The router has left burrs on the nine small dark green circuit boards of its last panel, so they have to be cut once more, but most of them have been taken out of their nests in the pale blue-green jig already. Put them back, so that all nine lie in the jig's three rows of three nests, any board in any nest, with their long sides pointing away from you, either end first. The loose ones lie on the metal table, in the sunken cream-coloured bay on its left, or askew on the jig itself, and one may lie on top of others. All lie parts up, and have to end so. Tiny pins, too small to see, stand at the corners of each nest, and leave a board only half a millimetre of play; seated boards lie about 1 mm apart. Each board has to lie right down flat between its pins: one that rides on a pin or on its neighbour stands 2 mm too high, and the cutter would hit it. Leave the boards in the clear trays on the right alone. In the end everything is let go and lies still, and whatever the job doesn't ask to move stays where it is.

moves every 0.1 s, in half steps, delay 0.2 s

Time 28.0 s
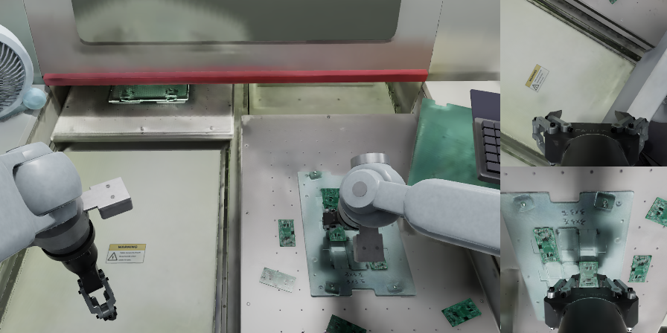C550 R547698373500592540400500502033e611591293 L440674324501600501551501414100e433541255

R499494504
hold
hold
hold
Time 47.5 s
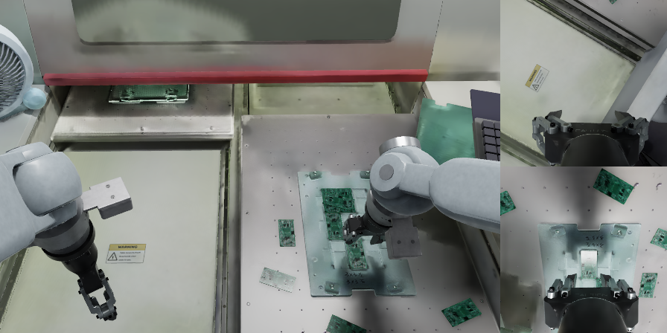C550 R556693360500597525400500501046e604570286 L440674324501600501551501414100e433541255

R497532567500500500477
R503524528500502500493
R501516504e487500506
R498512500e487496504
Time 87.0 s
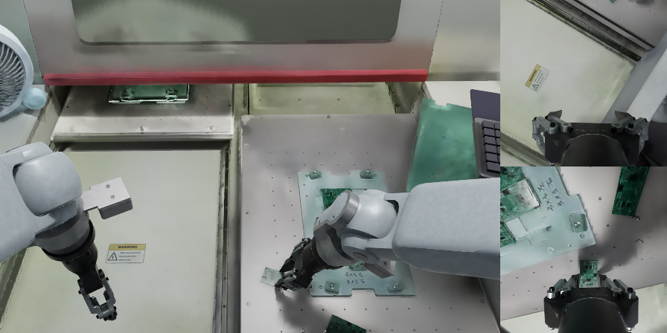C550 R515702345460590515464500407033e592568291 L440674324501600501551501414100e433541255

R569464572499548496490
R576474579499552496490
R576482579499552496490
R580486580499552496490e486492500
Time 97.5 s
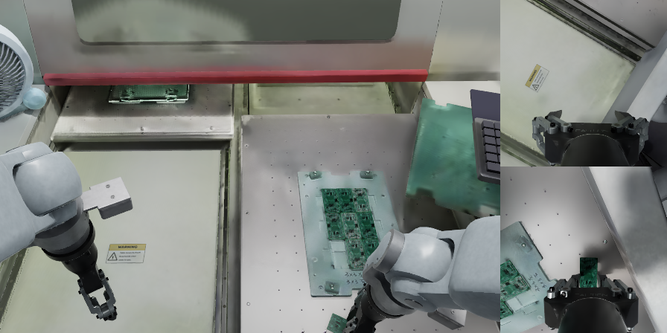C550 R545702320483598509454500411033e594553277 L440674324501600501551501414100e433541255

R501502496500500500492
R501502496
R501502496
R501502496
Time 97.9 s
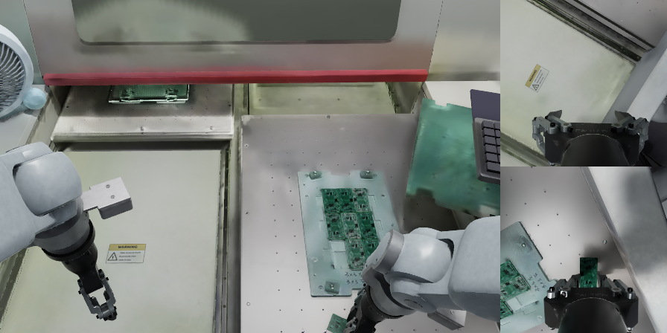C550 R545702320484598509454501411033e594553277 L440674324501600501551501414100e433541255

R501502496
R501502496
R501502496
R501502496
R501502496
R502488502498504500490
R501474506498508498490
R503460540499532496490
R500454571499554496490
R501464591501562496490
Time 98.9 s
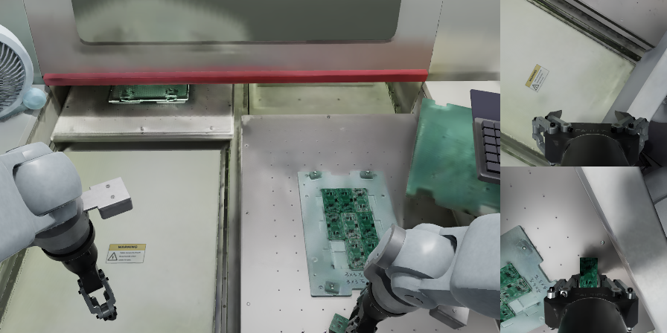C550 R546700320484598508451499413033e594552276 L440674324501600501551501414100e433541255

R502476595501564496490e437496523
R503490593497564496490e433508534
R508494594497566494490
R508502594497566494490
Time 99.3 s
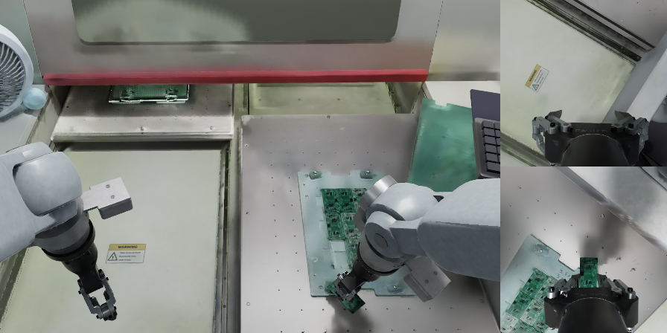C550 R546694336492599511415499447033e584551278 L440674324501600501551501414100e433541255

R506508594497566496490e462544549
R508516574500548498490e497548545
R500518551500530500490
R496510525500514500490
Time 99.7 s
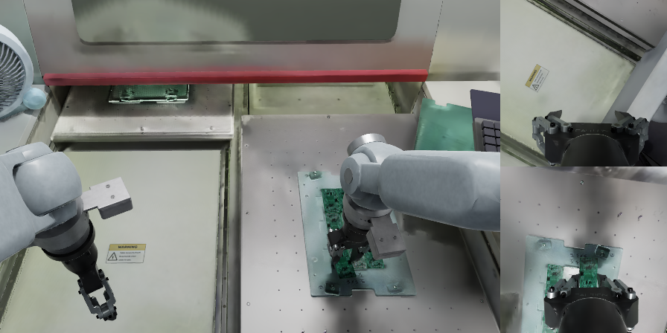C550 R547695351500600509401501487033e573555286 L440674324501600501551501414100e433541255

R500502514e509510507
R503498508e516506501
R497498505
R497498505
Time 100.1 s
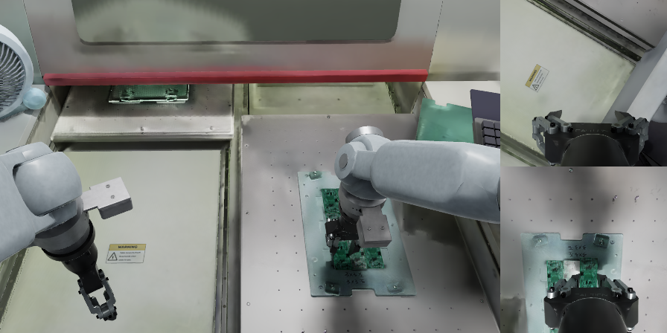C550 R547697356501600508400501500033e573560290 L440674324501600501551501414100e433541255

R499498504
R501498504
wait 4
R500506502
R499516504
R498516502e539528514
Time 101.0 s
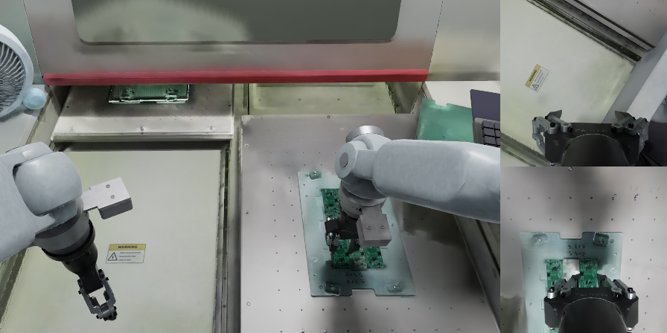C550 R547697357501600509400501500033e575561291 L440674324501600501551501414100e433541255

R500512498e553530513
R496506501
R496504501
R503504504e530520507
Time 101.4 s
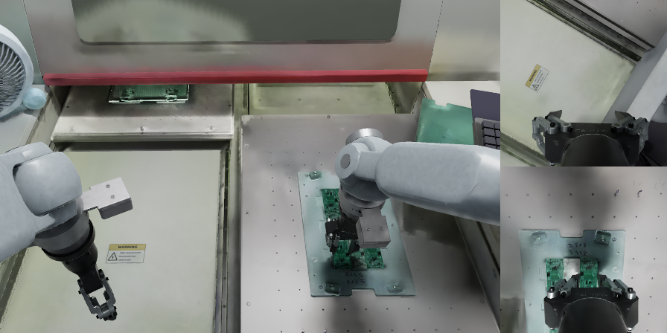C550 R548699358502600509400502500033e580564292 L440674324501600501551501414100e433541255

R503502506e536524508
R499502508
R498500512
R502500510
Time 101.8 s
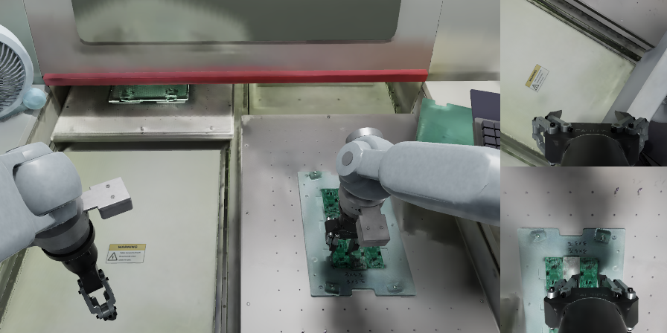C550 R547700359501600509400501500033e585568294 L440674324501600501551501414100e433541255

R501500508e511512504
R501500508e513510504
R501500508
R501500508
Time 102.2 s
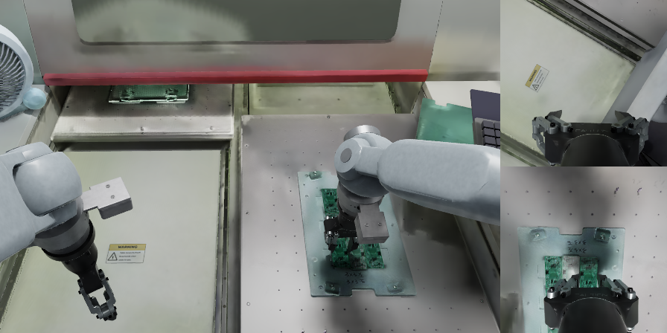C550 R547700359501600508400501499033e586569294 L440674324501600501551501414100e433541255

R501500508
R501500508
R501500508
R501500506500502502514
R500500502500502502511
R500498502500502500508
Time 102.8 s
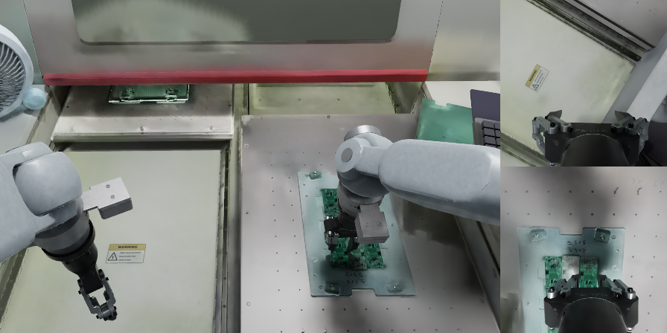C550 R547700359501600508400501500034e586570294 L440674324501600501551501414100e433541255

R499498494e518510501
R498494486e526506496
R496494476
R496496466498498502478
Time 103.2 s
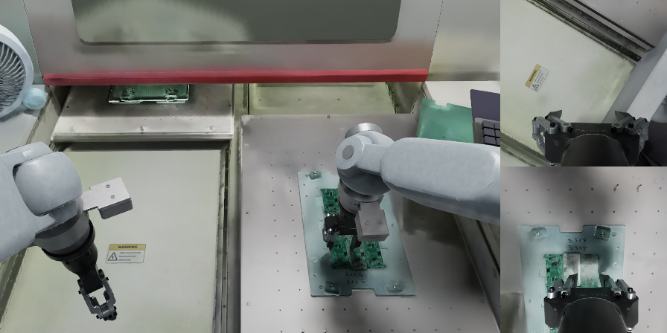C550 R548699360501600509400501501042e588570294 L440674324501600501551501414100e433541255

R498498462498500502478
R498506474498500500484
R497512484498498500495
R501514492e513514504
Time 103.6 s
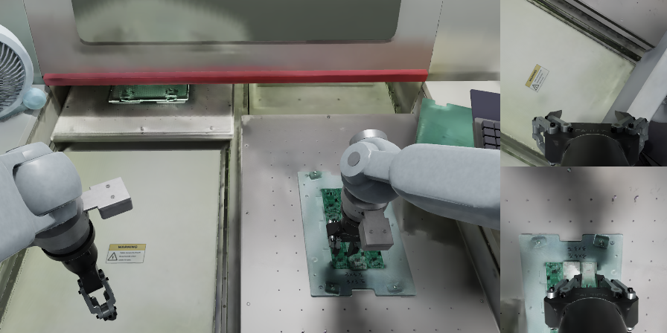C550 R547698355500600509400500501024e592570292 L440674324501600501551501414100e433541255

R501514492e513516506
R499510494
R499506494
R499504494
